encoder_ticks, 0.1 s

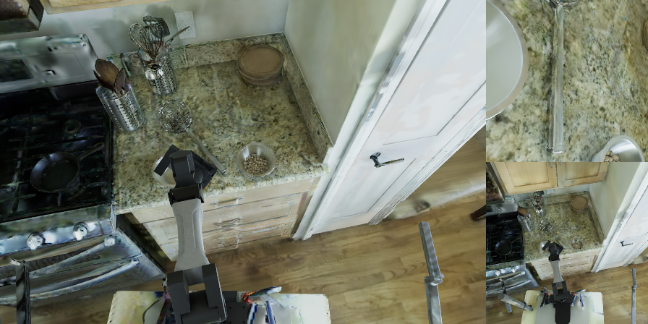R joints 11 82 62 -20 13 -46, 398 10 105, 78 -7 -62, 47 -60 65, 43. Camera -88 -86 966, 52 -1 -86, -2 -100 0
2177,2978,2748,1825,2193,1526,43

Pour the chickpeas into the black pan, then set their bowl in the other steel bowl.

2109,2961,2756,1859,2182,1527,44
